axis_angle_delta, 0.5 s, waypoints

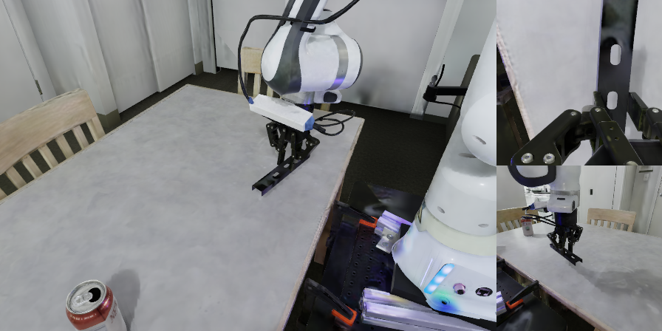R 341 -146 84, 6 11 -99, 96 -26 3, 31. Camera 144 493 558, 34 -73 -59, -90 -43 0

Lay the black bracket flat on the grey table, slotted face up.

position: 17.7 9.2 -1.6; rotation: 0.10 0.12 0.99 14.3; gripper: 0.0
